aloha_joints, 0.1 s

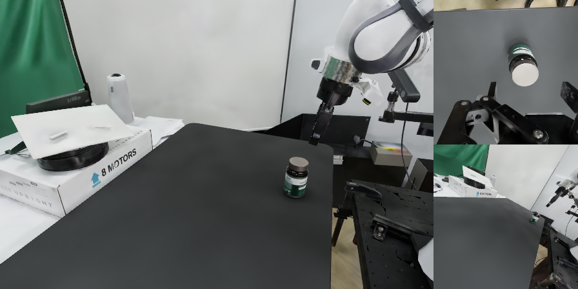R joints -17 -26 -25 -165 -8 150 -29, 306 -222 195, 17 -2 -99, 8 100 0, 84. Camera 351 478 508, 29 -84 -46, -94 -33 0
[-0.298, -0.447, -0.430, -2.884, -0.147, 2.620, -0.504, 0.99]

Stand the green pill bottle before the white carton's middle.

[-0.246, -0.346, -0.455, -2.891, -0.104, 2.731, -0.516, 0.99]
